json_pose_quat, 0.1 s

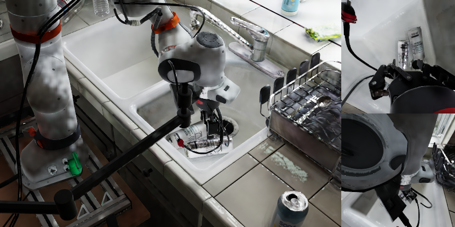R 394 -209 -69, 7 0 -100, 43 90 3, 77. Camera -201 -838 832, 42 58 -70, 81 -58 0
{"arm": {"position": [0.394, -0.209, -0.069], "rotation": [0.032, 0.220, 0.975, 0.007], "gripper": 0.077}}

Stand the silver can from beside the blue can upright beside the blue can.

{"arm": {"position": [0.398, -0.209, -0.092], "rotation": [0.032, 0.204, 0.978, 0.007]}}
